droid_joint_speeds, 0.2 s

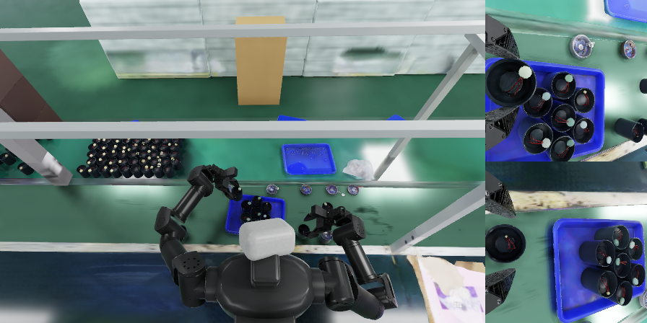R joints 8 -42 -2 -121 14 30 84, 348 -241 98, 10 55 -83, 98 -17 0, 69. L joints -56 36 -54 -76 3 23 -77, 535 115 135, -4 -56 -83, -100 8 0, 62. Camera -143 42 1420, 57 3 -82, 2 -100 -3

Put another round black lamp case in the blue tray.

[0.01, 0.02, 0.06, 0.16, 0.01, -0.14, -0.10, 0.11, 0.08, -0.09, -0.04, 0.25, -0.03, -0.22, 0.11, 0.78]
